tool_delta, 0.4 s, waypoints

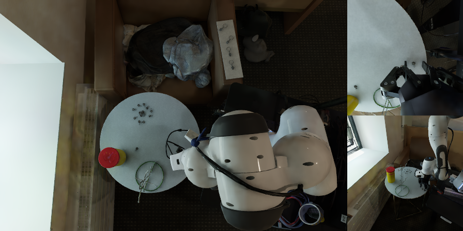R 75 1082 -40, 0 100 0, 83 0 -56, 56. Camera 1011, 0 99 15, 100 0 0

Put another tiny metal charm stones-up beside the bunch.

R500500502500501501458
